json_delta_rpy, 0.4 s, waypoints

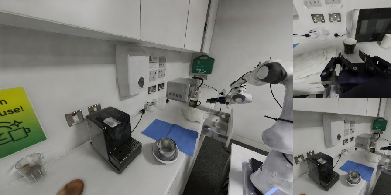R 452 -507 116, 94 -3 -33, -4 -100 0, 65. Camera 287 705 545, 61 -71 -36, -76 -65 0

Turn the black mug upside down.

{"arm": {"position": {"x": 65.3, "y": -16.7, "z": -43.8}, "rotation": {"roll": -0.4, "pitch": -18.1, "yaw": -1.6}, "grip": 0.73}}
